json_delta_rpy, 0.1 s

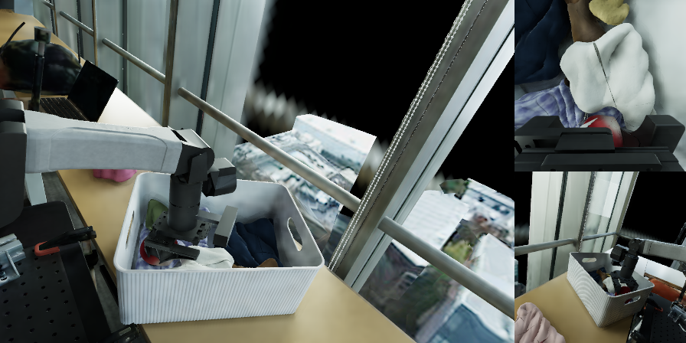R 448 16 72, 1 -4 -100, -72 -70 2, 57. Camera 272 -377 537, 62 62 -48, 77 -59 23

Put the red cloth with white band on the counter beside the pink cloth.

{"arm": {"position": {"x": 0.0, "y": 0.0, "z": 12.6}, "rotation": {"roll": 0.2, "pitch": -1.0, "yaw": 0.0}, "grip": 0.22}}
